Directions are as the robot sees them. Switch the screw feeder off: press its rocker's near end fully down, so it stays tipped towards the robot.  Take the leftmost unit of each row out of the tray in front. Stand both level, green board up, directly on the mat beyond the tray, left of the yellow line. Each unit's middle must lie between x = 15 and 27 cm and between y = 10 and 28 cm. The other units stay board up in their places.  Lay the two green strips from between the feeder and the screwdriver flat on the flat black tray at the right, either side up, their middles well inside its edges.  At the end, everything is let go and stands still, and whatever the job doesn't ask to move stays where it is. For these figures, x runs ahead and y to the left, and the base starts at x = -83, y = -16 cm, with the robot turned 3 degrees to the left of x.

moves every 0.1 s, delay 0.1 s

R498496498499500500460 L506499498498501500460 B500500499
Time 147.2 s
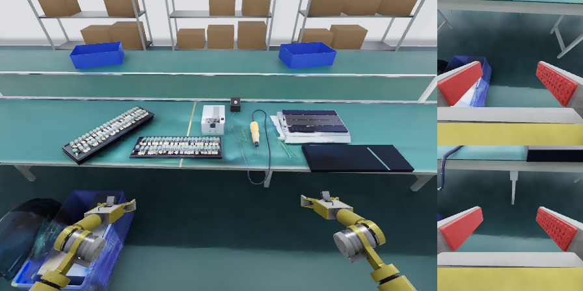C543 R600699382497566575600501502084e609643239 L394701379499567574600499502085e390643237 E500543

R498494494497500499460 L509494497498502501460
R497492493497499499460e523497504 L512492498498503501460
R497491494497499500460e530496505 L512494497497503501471
R500492494497499499464 L512493498497503501490
R498491494497500499477 L511493498497503500500
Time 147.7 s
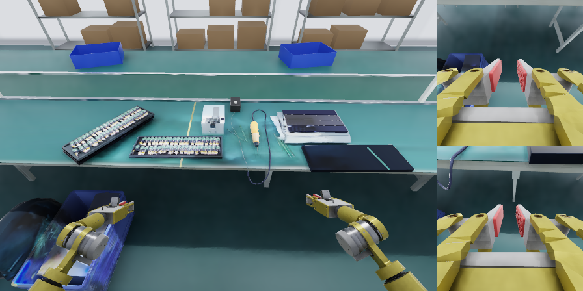C543 R598695379497569572600502503014e616642241 L399701375501572569600500498027e390643238 E500543

R497492493497500499495e523495508 L511493498498503500500
R498494496e529493508 L507494499
R501494496498498498500 L508494498498502501500
R499492495497499499500 L511493497497503501500
R498490496497500500500 L512491499498503501500
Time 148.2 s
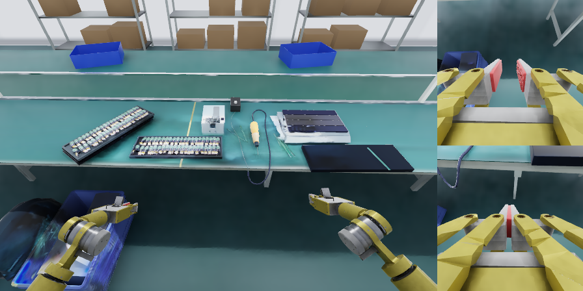C543 R596691376496573568600501504000e623640245 L405700373504576565600501493026e389643241 E500543

R498490495497500500500e514494510 L511493498497503501500
R498490496498499499500e517493511 L511492498497503500500
R499490496498499499500 L511492498497502500500
R499490495497500500500 L512493498497502501500
R499494497 L508494500
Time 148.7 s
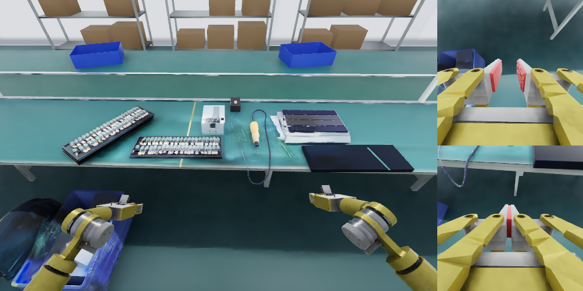C543 R594686374496576564600501505000e628638250 L411698370506580559599501488026e390643245 E500543

R499493498498500499500 L507493500499502500500
R500492496497499499500e510494512 L510493497498503501500
R499489497497499500500e512493513 L511492498498503501500
R500489497497500499500 L512492498497503500500
R499489497498500499500 L511492498497503500500
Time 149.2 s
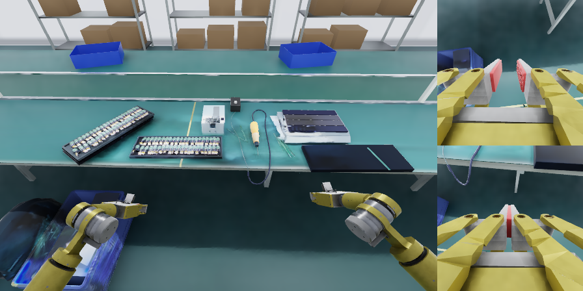C543 R593681372496580560600500507000e630636256 L417696368508583555599502483026e391643249 E500543

R499489497498499500500 L511491499498503501500
R499490496497499500500 L511491498498503501500
R500492498 L508493499
R500492499498500499500 L508493500498501500500
R500491498497500499500 L509492498497502501500
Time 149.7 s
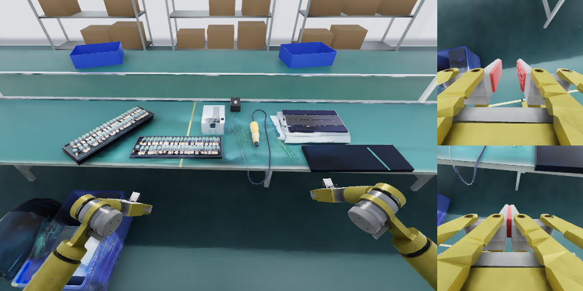C543 R591677370495582557600501507000e630635260 L423693366510586550598501478026e393642253 E500543

R500489499498500500500e505493514 L511489499497503501500
R500489498497500500500e506493514 L511490498497503500500
R501489498497500499500 L511490499498503500500
R500488499498500500500 L510491498498503501500
R500490499498500500500 L509491498498502501500
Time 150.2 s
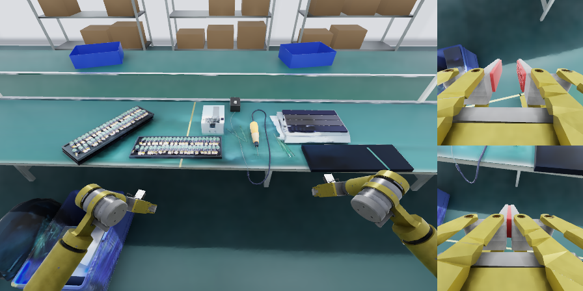C543 R591671369496586552600500509000e631632268 L429690364512589543596500473026e396641260 E500543

R500492499498500499500 L508492500498502500500
R500491499498499499500 L507490500498502500500
R501489499497499500500 L506487500497502501500
R501488500497500500500 L507485500497503501500e496493519
R501488501497500500500 L507485500498503500500e495493518
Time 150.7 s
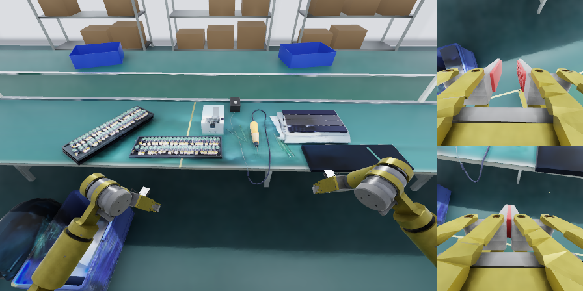C543 R590666368495588547600500510000e630629274 L434686362513592537595499468026e398639267 E500543

R501488500497500500500 L505485500498503501500
R501488500497500499500 L506485500497503501500
R501488500497500499500 L507485501497503500500
R501493501 L503490502
R501498501 L500495502
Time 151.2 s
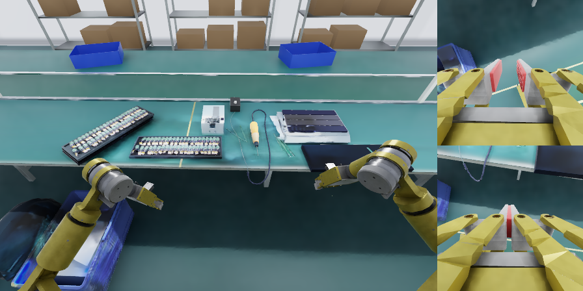C543 R589660368495591542599500511000e629626281 L438680361514594530593498463026e399635275 E500543

L499498502e494499502
L499498502e493499502
R502501499 L497498502
L498498502
hold
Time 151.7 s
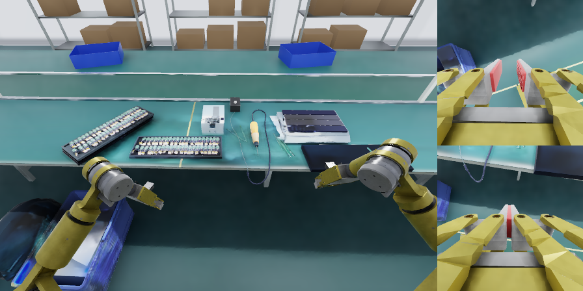C543 R589660368495591542599500511000e628625282 L438679361514594530593498463026e398635276 E500543

hold
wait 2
B505501500
B510502501
B515503502
B518504502
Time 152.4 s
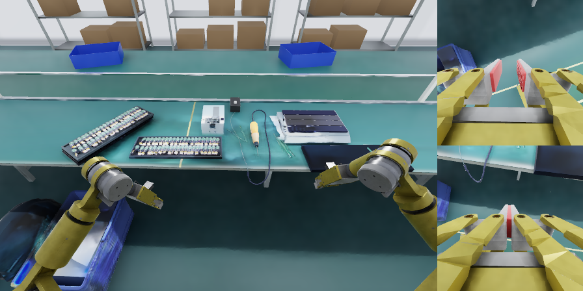C543 R589660368495591542599500511000e628626283 L437679361514594530593498463026e397635276 E500543

B519505502
B519505502
B519505502
B519505502
B518505503
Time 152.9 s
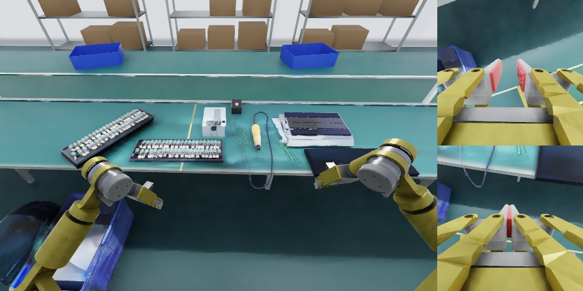C543 R586659363495591542599500511000e625625277 L434679356514594530593498463026e394634271 E500543

B518505503
B518505503
B519505502
B519505502
B519505503
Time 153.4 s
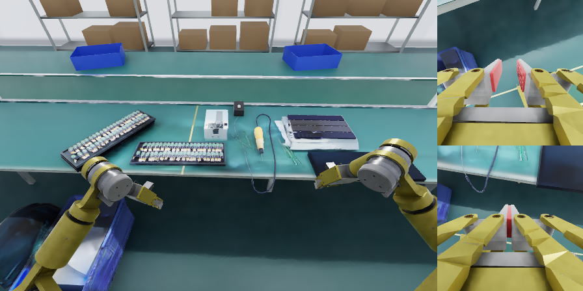C543 R591662367495591542599500511000e630628282 L439681360514594530593498463026e399637274 E500543

B519505503
B519505503
B519505503
B519505502
B519505502
